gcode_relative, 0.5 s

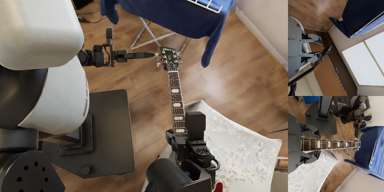R 381 -137 28, 3 50 -86, 100 -8 -1, 51. L 335 236 -68, 100 -7 0, -4 -48 87, 24. Camera 241 -220 749, 4 30 -95, 99 -13 0

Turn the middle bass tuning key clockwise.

T1 G91 G1 X0.0 Y0.0 Z0.0 A0.0 B0.0 C0.0 S10.4
T2 G91 G1 X-0.1 Y-8.8 Z4.4 A-15.9 B1.5 C-0.1 S24.1
